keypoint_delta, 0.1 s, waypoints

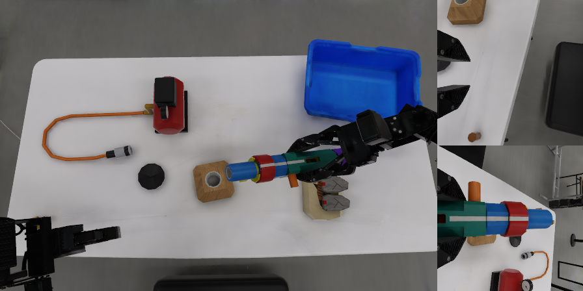R 162 647 137, -78 61 -16, -20 0 98, 46. L -253 713 -12, 34 93 10, -92 36 -19, 33. Camera 849, -1 96 27, 100 1 0

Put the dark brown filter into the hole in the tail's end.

R500500500498500511502500490 L474518500457504487470519493
